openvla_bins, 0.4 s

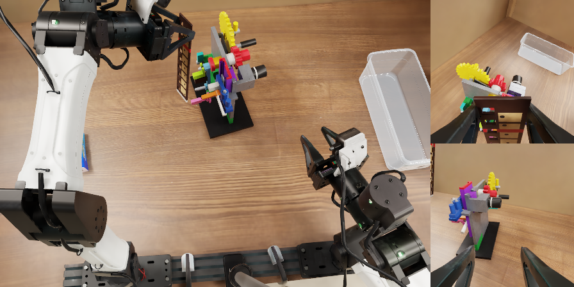R 199 -13 705, -41 -78 47, 91 -39 16, 45. L -62 -211 652, 78 -21 59, 55 69 -48, 43. Camera 891, -1 -37 -93

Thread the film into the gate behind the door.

128 128 128 128 128 128 122 168 111 96 168 156 151 0
